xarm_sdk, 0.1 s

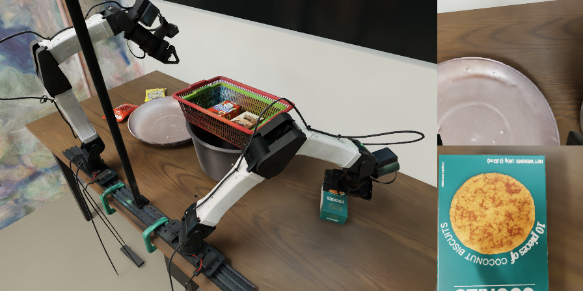R 437 -513 90, 49 13 -86, 34 -94 4, 88. L 370 182 362, 72 -9 -69, -12 -99 0, 59. Camera -283 -571 759, 60 48 -64, 63 -77 1
right.set_servo_cartesian([437.0, -513.0, 90.0, 177.0, -30.2, 21.2])
right.set_gripper_position(839)
left.set_servo_cartesian([369.6, 181.7, 361.8, -179.6, -46.6, -7.3])
left.set_gripper_position(562)

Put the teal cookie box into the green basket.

right.set_servo_cartesian([435.7, -501.8, 64.0, 180.1, -29.2, 19.7])
right.set_gripper_position(850)
left.set_servo_cartesian([369.5, 181.6, 361.6, -179.6, -46.6, -7.3])
left.set_gripper_position(573)
